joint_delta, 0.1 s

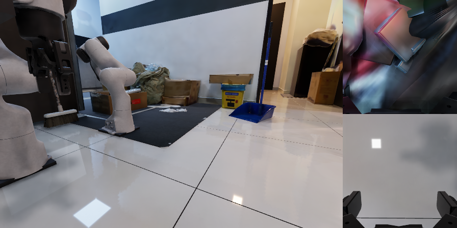R joints 1 -41 1 -153 0 112 46, 330 -242 315, 0 0 -100, -100 0 0, 85. L joints 8 -45 127 -103 44 125 -78, -507 651 103, 0 0 -100, 52 85 0, 81. Camera 740 -413 347, -48 84 -24, 87 50 0

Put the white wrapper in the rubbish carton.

L528539457506462454521501
